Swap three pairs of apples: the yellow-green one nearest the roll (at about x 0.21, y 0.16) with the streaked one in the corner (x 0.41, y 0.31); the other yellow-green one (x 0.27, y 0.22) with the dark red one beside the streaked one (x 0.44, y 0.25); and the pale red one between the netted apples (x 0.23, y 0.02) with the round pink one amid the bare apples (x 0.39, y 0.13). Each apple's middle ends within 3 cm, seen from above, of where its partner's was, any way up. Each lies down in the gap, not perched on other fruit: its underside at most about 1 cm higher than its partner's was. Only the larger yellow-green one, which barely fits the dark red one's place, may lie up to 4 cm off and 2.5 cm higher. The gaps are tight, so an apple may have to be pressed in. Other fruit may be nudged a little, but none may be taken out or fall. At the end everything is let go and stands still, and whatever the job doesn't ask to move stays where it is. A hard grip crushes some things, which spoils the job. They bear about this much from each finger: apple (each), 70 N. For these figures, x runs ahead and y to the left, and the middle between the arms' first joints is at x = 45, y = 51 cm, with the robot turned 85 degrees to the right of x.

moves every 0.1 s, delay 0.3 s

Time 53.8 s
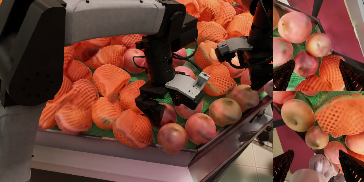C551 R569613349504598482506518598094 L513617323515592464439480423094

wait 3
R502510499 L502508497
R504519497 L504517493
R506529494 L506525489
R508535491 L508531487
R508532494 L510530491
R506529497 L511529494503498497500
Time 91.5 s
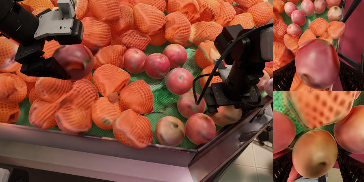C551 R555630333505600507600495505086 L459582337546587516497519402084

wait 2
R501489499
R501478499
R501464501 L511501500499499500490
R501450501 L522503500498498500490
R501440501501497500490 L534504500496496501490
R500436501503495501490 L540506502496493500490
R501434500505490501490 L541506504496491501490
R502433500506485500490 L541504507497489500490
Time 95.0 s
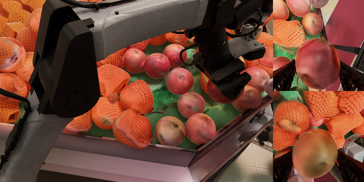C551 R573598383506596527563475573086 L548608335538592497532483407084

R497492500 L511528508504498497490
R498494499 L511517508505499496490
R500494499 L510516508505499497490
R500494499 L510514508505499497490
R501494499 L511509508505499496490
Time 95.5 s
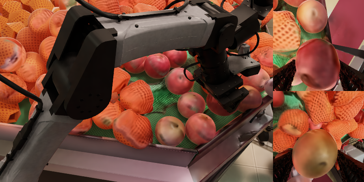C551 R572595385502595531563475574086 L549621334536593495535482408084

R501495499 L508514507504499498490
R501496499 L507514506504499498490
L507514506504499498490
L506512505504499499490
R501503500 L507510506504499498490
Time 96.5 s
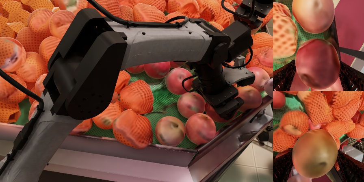C551 R572592384502595533563474573086 L551628335538592496535482408084

R501503500 L503507505503499500490
R501503500 L502505505503499501490
R500503500 L502505505503499501490
R501503500 L502505505503499501490
R500503500 L502505505503499500490
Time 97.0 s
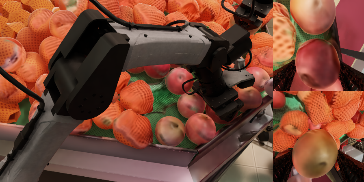C551 R572592384502595533563474573086 L551629335539592497535482408084

R500503500 L501504505
R500502500 L502504504
L502504504
L502504504
L502503504
L502504504
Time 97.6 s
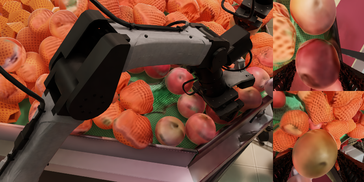C551 R572593384502595532563474573086 L551629335539592497535482408084

L501503503
L500503502
L499504501
L498504500
L498503499
L498503498
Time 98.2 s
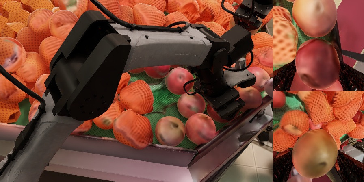C551 R572593384502595532563474573086 L552629336540592499536484408084

L498503498
L498504498499501501514
L498504498499501501512
L497503498499501502509
L496502500
L495491500
L494480500
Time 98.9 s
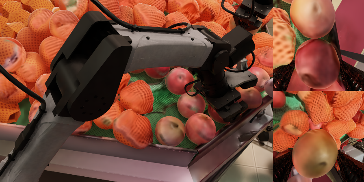C551 R572593384502595532563474573086 L553630335541591499535484408094

L492466500
L490452500
L485444501499498501500
L480441500499496501500
L474444499499488501500
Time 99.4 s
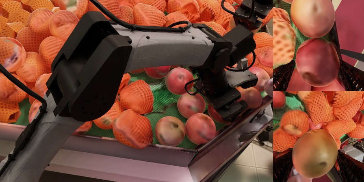C551 R572593384502595532563474573086 L553627336539592500534485407094

L473441499500481501500
L474437500502475499500
L471442499501471499500
L468451498500470500500
L467456497500469501500
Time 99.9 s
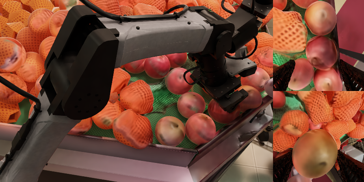C551 R572593384502595532563474573086 L549617339537593506546488412094

L468459499501469501500
L467460501501468501500
L468462502501469500500
L468465503501469500500
L468469506501469500500
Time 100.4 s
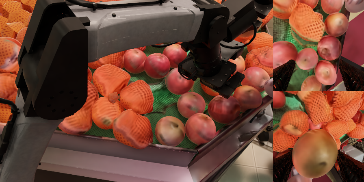C551 R572593384502595532563474573086 L540610342529593521575491435094

L468472509502468500500
L468474511502468500500
L469475514502469500500
L473475511502476500500
L477478511502477500500
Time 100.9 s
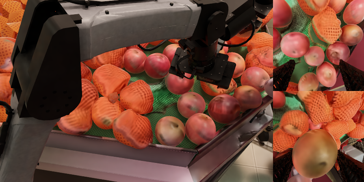C551 R572593384502595532563474573086 L535609346520593531591494459094

L480484508502479500500
L482488507501480501500
L482491505500483502500
L484493504500484502500
L484492503500485502500
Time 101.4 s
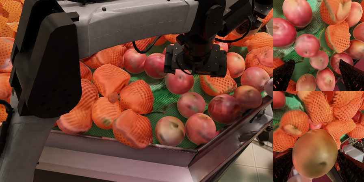C551 R572593384502595532563474573086 L530608351512592538598494484094

L486491502500486502500
L486491502500487502500
L486489500500489502500
L486487498500492501500
L487484498500494501500
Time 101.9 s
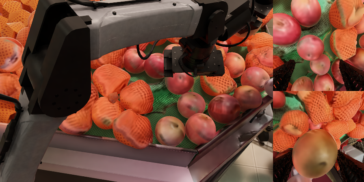C551 R572593384502595532563474573086 L529611353507592539600494495094

L488484498500495501500
L488484498500496501500
L488484498500496501500
L489484498500497501500
L491484498
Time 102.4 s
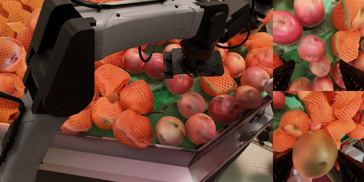C551 R572593384502595532563474573086 L528612353505592539600495500094

L494485498
L496487498
L498489499
L500491500
L501495500
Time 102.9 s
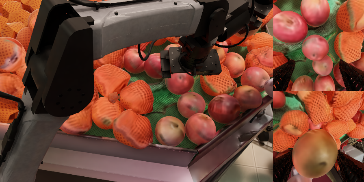C551 R572593384502595532563474573086 L526610353502592539600497502094

hold
hold
hold
hold
hold
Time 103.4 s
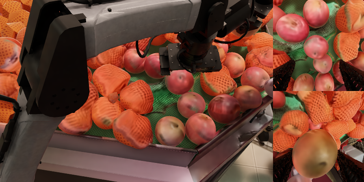C551 R572593384502595532563474573086 L526608353503592539600496502094

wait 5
L499512502
L497523505
L497535508
L498538511
L503534514
L506531514502501498500
L508530514502502498500
L507534513
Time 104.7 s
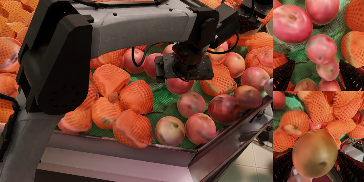C551 R572593384502595532563474573086 L522618354500592538600498504094

L504534509
L503531505498501502500
L501528502498501503500
L501526500497502503500
L500525500497502503500
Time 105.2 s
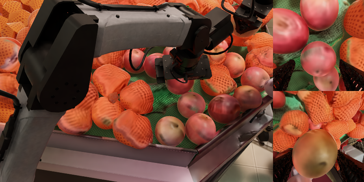C551 R572593384502595532563474573086 L524621358504591541600493504094

L500525499497502503500
L500522499497501503493
L500515498498501502493
L499507498499501501486
L497503497499500501486
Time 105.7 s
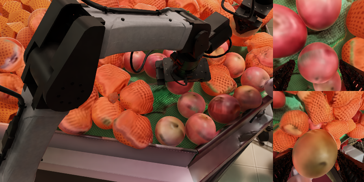C551 R572593384502595532563474573086 L525626359503591540600495503091

L497502497499500502486
L497502497499500502493
L497502497499500502493
L497502497499500501493
L498502497
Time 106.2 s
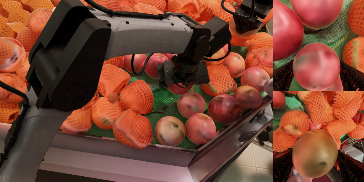C551 R572593384502595532563474573086 L525627359504591541600495503087

L498502498
L498502498
L498491496
L498481495
L498467492
L498454490
L497441489499501497490
L500431491501502491490
R492501493498499502490 L499424490502504483490
R492501493498498502490 L503428493504504482490
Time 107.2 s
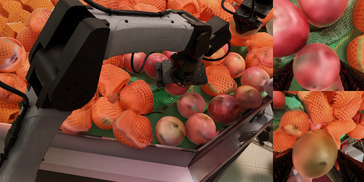C551 R572593384502595532563474573086 L522624357498593536600501503087

R486503486495498503490 L502426493504505477490
R477503477493497505490 L498432494503506474490
R467503469490495508490 L493436492502507471490
R459502461488494510490 L490436493503508467490
R458495458489494511490 L492435495505509463490
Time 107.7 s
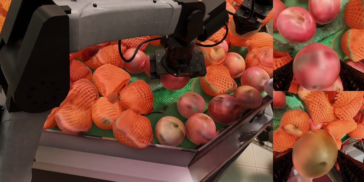C551 R571594383501595531563475574086 L518612351509594532600491499087

R458492456489495511490 L491439495506510462490
R459489454489495511490 L492442496507511462490
R460489454489496511490 L490446494506511463490
R460490452488496512490 L487449493506512465490
R460492451487496512490 L485450491506513465490
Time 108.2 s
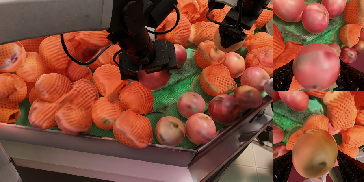C551 R558599374492598518559491580086 L502603346535590526594465497087

R460492451486495512490 L487448490508514465490
R459494451486495512490 L489445490509515464490
R459495451486495512490 L490441490511516463490
R460498451485496512490 L489440490512516462490
R460499453485496513490 L486443487512517463490
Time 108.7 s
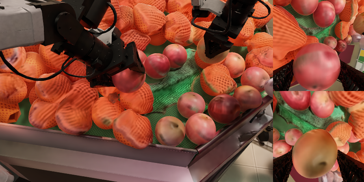C551 R544601364481598506554505584086 L486601341558579518581441499087

R461502455485496513490 L488445486513517466490
R463503457485496513490 L491447484513517469490
R471497466489497511490 L500452483512515475490
R473496471491498510490 L507457485511513480490
R476497475491499510490 L511462488510510485490
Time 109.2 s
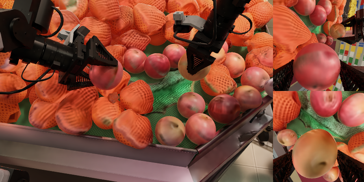C551 R531607353472596491548522585086 L474595340580558515559420495087

R476499474491498509490 L511464491509508487490
R478499474491498509490 L509466494509506488490
R483497478492499508490 L509466494509506489490
R485496479491499507490 L508469495508505490490
R486496480492499507490 L507474497506504491490
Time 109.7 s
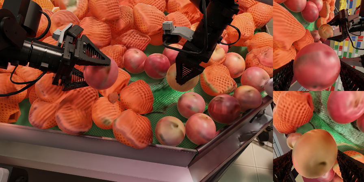C551 R524609348467593485544529585086 L474592338585551510552415490087

R485497479491499506490 L506480500504503493490
R485499478491499506490 L504486502503502495490
R485500477490499506490 L502490503502501497490
R486501477490499506490 L501495502
R488500479490499506490 L500499502
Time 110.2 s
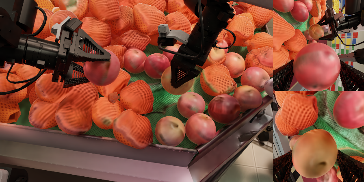C551 R521610347465592483542531585086 L476585336590543510544412483087

R490499480491499505490
R492498481491500505490 L499501502
R493498481491500504490 L499501502
R493498481491500504490 L500501502
R493498482491499504490 L500501502
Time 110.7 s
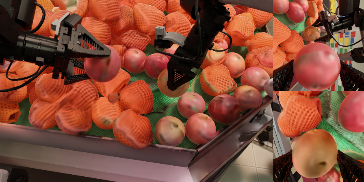C551 R519611346463591482541533585086 L476584336590542509543411482087

R494497483492499504490 L499501502
R497497485493499503490 L500501502
R500499488494500501490 L500501502
R501499492496500500490 L500501502
R501499496
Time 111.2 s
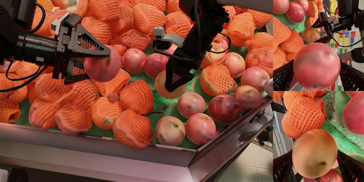C551 R517611343460589478539539583086 L476584336590542509543411482087

hold
hold
hold
hold
hold
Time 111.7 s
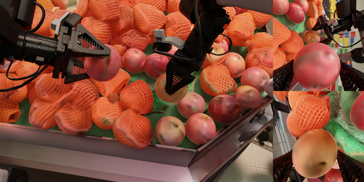C551 R517610341460588475539541582086 L476584336590542510543411482087

R500508501
R500516501
R499525502
R497530507
R495528510504500501490
R494526511504500501490
R494522511504500501490
R495520511504500501490
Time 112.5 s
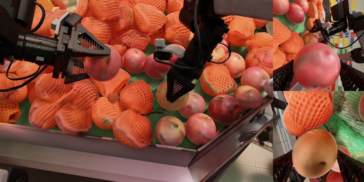C551 R518618339461588472540543581086 L476584337590542510543411482087

R496516510501507499490
R497512509497513497490
R497512507494519495490
R496514506492523494490
R496517506495518496490
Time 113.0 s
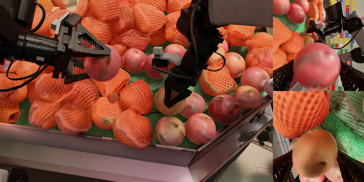C551 R517623340460588473545544578086 L476584337590542510543412482087

R496518505497512497490
R497517505508486504490
R497516505518465510490
R497518503520459511490
R496517500519461511490
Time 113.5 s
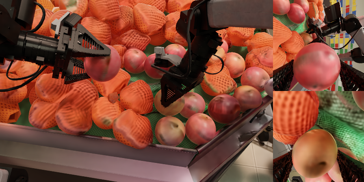C551 R517624340460588474555546570086 L476584337590542510543412482087

R496516499513473508490
R496515500509483505490
R496513500506490503490
R497512499495513497490
R497511499484535490490
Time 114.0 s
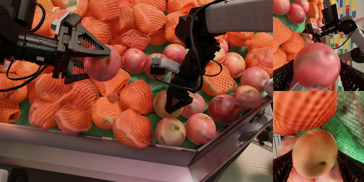C551 R516628340460588475522536591086 L476584337590542510543412482087

R497511499482540488490
R496511498483539488490
R497512497488528492490
R497512494488524493490
R499512493498500501490
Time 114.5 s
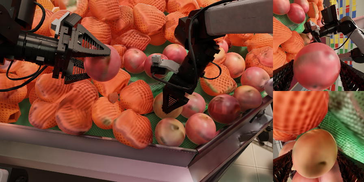C551 R516628340460588476541541581086 L476584337590542510543412482087

R499511492507477506490
R499512491510470508490
R498509491511468509490
R497507493508477507490
R497506493504484505490
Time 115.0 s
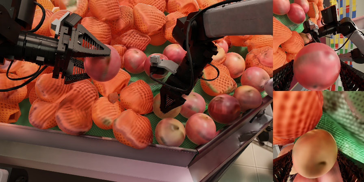C551 R515630340460589477536538585086 L476584337590542510543412482087

R497506493493509498490
R497506493483533492490
R497506493480539490490
R497505492480538491490
R499505491484528493490
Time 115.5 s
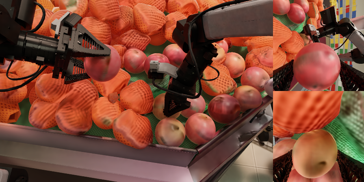C551 R515631340460589478534537586086 L476584337590542510543412482087

R500505490485524494490
R501506489492507499490
R502506489499491503490
R502506488499491503490
R502506488498492502490
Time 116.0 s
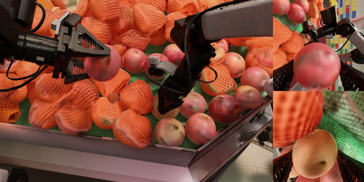C551 R514630340460589480546539580086 L476584337590542510543412482087

R501506489498494501490
R501506489497495501490
R501506489497496501490
R500505489497496501490
R500505489497497501490
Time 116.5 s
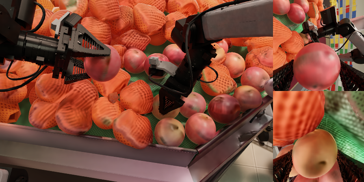C551 R514630340460589479543538582086 L476584337590542510543412482087

R500505489497498500490
R500505490496498500490
R500505490496499500490
R499505490496499500490
R499505490496500500490
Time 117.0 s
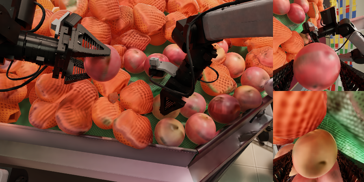C551 R515630340460589479540538584086 L476584337590542510543412482087

R499505490495500500490
R499505490495500500490
R499505490495500500490
R499505490495500500490
R499505490495500500490
R500503494495500500490
R500501498495500500490
R500501498495500500514
R500501497495501500509
R499501498495501500507
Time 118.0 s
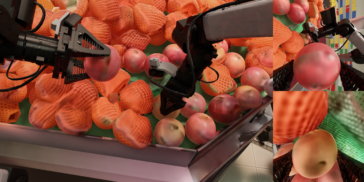C551 R515631340460589479538537584086 L476584337590542510543412482087

R501501500497502498500
R503491501497502498500
R504481502497502498500
R506467503497502498500
R508456504498502498500
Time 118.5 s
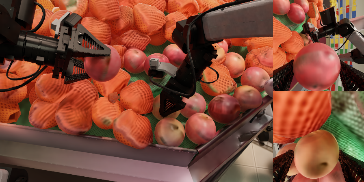C551 R514630339459588477537540584093 L476584337590542510543412482087

R511450505499504498500
R515447507500506498500
R520447510501513496500
R524447514504520494500
R529449521506526492500
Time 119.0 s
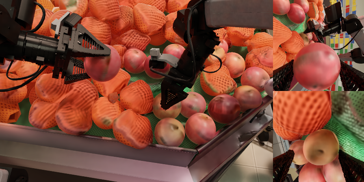C551 R516619339460587471539545580094 L476584337590542510543412482087

R532453525507529491500
R535458529507530489500
R539463531507531487500
R542469532508531486500
R544472534509531486500
